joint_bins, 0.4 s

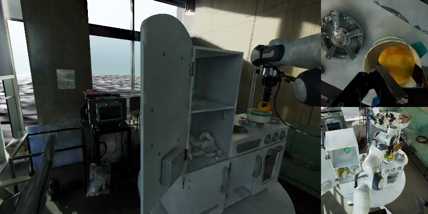R joints -16 30 -33 -61 15 92 -74, 562 -428 573, 6 -5 -100, -48 87 -7, 51. Camera 60 506 743, 86 -45 -22, -46 -89 3

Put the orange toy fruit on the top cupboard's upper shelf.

142 93 129 86 110 162 133 32
